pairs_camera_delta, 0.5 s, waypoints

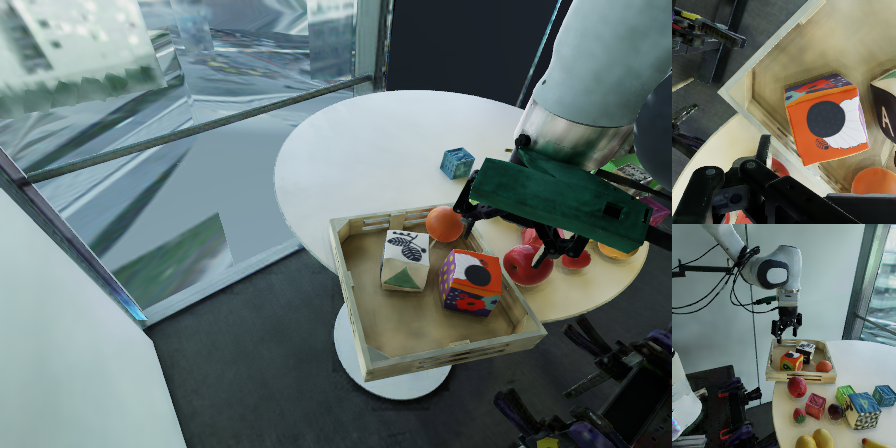R 228 36 453, 1 69 72, -84 -39 38, 87. Camera 518, 0 -69 -72

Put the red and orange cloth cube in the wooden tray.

position x=-2 y=+5 z=+20 rotation rx=+0.0 ry=-28.7 rz=-29.0 grip=+1
